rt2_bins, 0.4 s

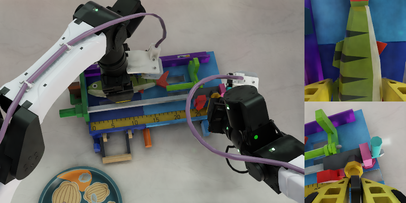R 327 -185 110, 72 11 -68, -4 -98 -20, 11. L 397 30 75, 1 -14 -99, -99 -10 1, 53. Camera 3 2 859, 40 -5 -91, -3 -100 4

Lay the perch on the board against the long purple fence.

0 128 128 128 128 128 128 233 126 131 127 125 127 126 122
